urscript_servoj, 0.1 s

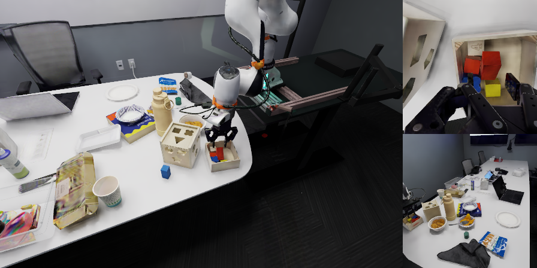R joints 29 33 9 -128 -20 162 -21, 412 350 95, 4 0 -100, -97 26 -3, 50. Camera 710 888 732, -27 -68 -68, -93 36 0
servoj([0.5120, 0.5838, 0.1546, -2.2256, -0.3425, 2.8327, -0.3637])
rq_move(110)

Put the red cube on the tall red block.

servoj([0.5091, 0.5652, 0.1597, -2.2592, -0.3465, 2.8592, -0.3685])
rq_move(111)
